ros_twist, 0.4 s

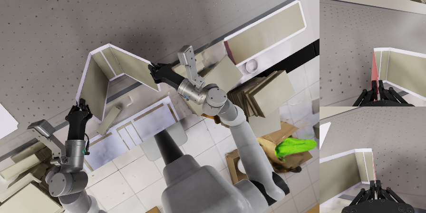R 542 -81 263, 74 41 -53, 23 -90 -37, 3. L 544 195 263, 75 -40 -53, -21 -90 38, 4. Camera 522 8 810, -23 -9 -97, -44 -88 19

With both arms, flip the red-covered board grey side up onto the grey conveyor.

right_twist: {linear: {x: 0.032, y: 0.003, z: -0.016}, angular: {x: 0.00, y: 0.17, z: -0.04}}
right_gripper: {position: 0.000}
left_twist: {linear: {x: 0.034, y: -0.006, z: -0.018}, angular: {x: -0.01, y: 0.17, z: 0.04}}
left_gripper: {position: 0.000}
